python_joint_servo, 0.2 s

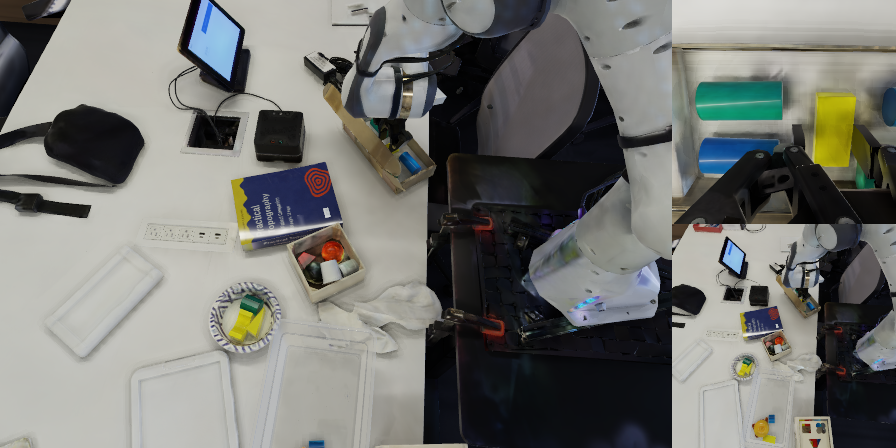R joints -32 51 -13 -120 47 168 -124, 318 -409 42, 0 -2 -100, -59 80 -2, 41. Camera 416 327 933, 2 -48 -88, -100 -7 2
arm.servo_j([-0.563, 0.883, -0.225, -2.094, 0.823, 2.925, -2.171])
arm.gripper.move(0.041)

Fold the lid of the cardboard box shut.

arm.servo_j([-0.410, 0.674, -0.385, -2.229, 0.725, 2.796, -2.068])
